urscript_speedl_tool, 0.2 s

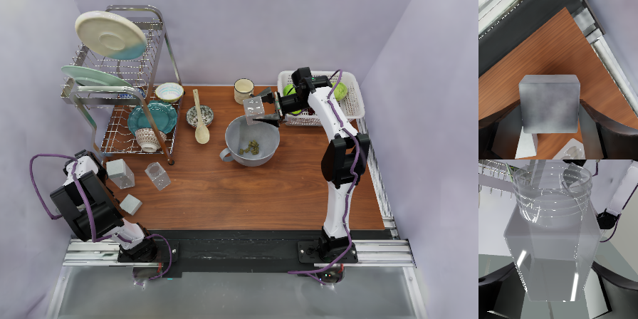R 54 655 541, -96 24 -15, 23 33 -91, 56. L -476 917 311, -32 87 -37, -80 -5 60, 57. Camera 965, 1 88 48, 100 -1 0

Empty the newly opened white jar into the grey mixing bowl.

speedl(in_tool([-0.116, -0.025, -0.019, 0.00, -0.05, 0.51]), a=5) # right
rq_move(210) # right
speedl(in_tool([-0.014, 0.001, 0.025, 0.00, 0.00, 0.00]), a=5) # left
rq_move(206) # left
